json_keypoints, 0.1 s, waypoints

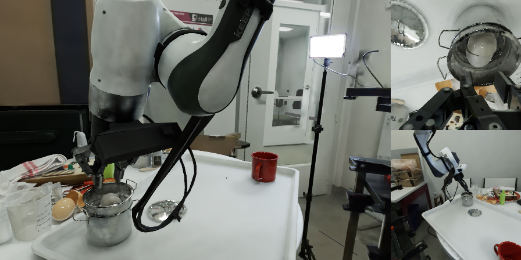R 682 139 130, 38 -22 -90, 44 90 -3, 34. Camera 345 485 323, 38 -90 -20, -92 -39 1
{"arm": {"points": [636.2, 165.2, 237.9, 670.3, 115.1, 130.9, 693.9, 163.3, 129.3]}}

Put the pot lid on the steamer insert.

{"arm": {"points": [605.0, 100.7, 251.9, 631.5, 56.3, 140.8, 653.5, 101.6, 139.3]}}
